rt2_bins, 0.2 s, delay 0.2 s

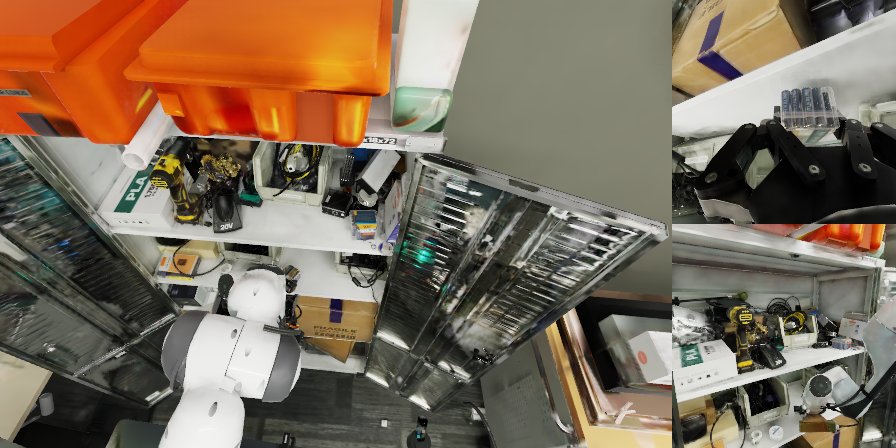R 708 30 46, 55 -28 -79, 44 90 -1, 55. Camera 153 -236 1122, 61 10 -79, 17 -99 0

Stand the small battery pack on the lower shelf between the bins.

0 129 128 125 127 128 129 211
